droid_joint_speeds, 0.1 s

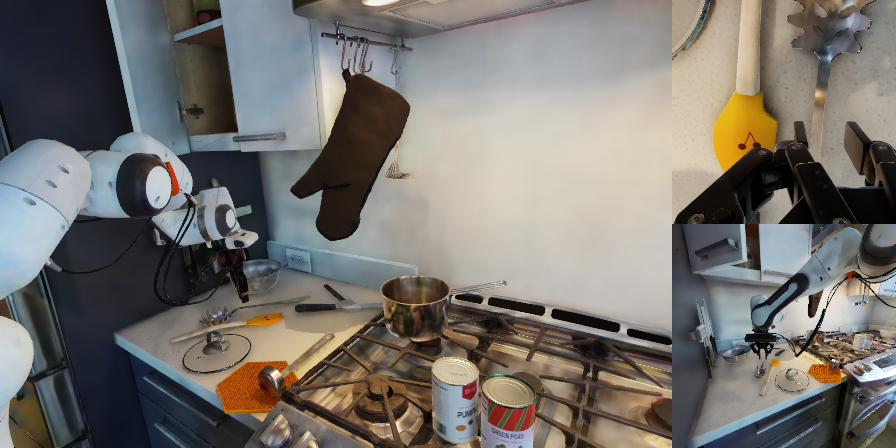R joints 24 51 8 -75 -15 130 63, 671 362 67, 10 -5 -99, 43 90 0, 34. Camera 5 -572 564, 75 61 -26, 61 -78 -8

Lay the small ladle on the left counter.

[-0.33, -0.57, 0.09, -0.91, 0.04, 0.32, -0.48, 0.61]
